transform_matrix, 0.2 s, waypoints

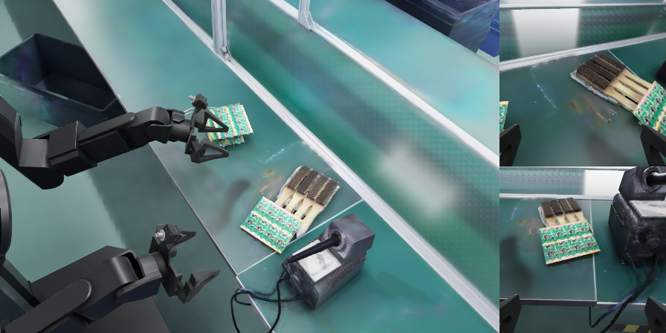R 300 -246 127, 93 0 -36, 1 -100 1, 99. L 494 3 129, 79 -50 -35, -49 -86 13, 99. Camera 164 -636 863, 35 55 -76, 85 -53 0
right matrix: 0.359 0.005 0.933 0.300 0.013 -1.000 0.001 -0.246 0.933 0.012 -0.359 0.127; gripper: 0.099
left matrix: 0.369 -0.486 0.792 0.494 -0.063 -0.864 -0.500 0.003 0.927 0.135 -0.349 0.129; gripper: 0.099

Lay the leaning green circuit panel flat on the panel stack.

right matrix: 0.359 0.006 0.933 0.300 0.013 -1.000 0.001 -0.246 0.933 0.011 -0.359 0.127
left matrix: 0.370 -0.694 0.618 0.494 -0.206 -0.710 -0.673 -0.102 0.906 0.122 -0.406 0.122
